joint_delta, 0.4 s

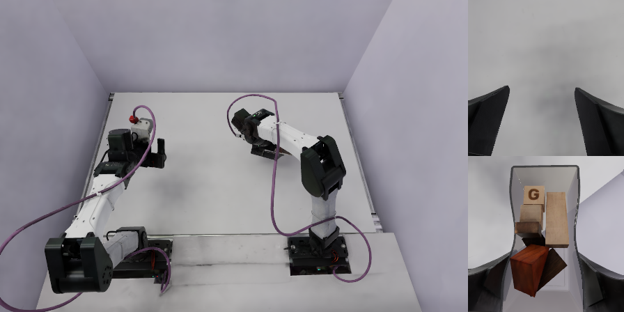R joints 36 113 92 -68 41 -30, 355 -202 146, 39 -52 -76, 79 -24 57, 79. L joints 1 60 40 -19 12 6, 306 277 154, 76 -20 -61, -22 -97 5, 91. Camera -177 15 940, 51 -4 -86, -2 -100 3

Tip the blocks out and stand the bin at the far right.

R477481408451683458460
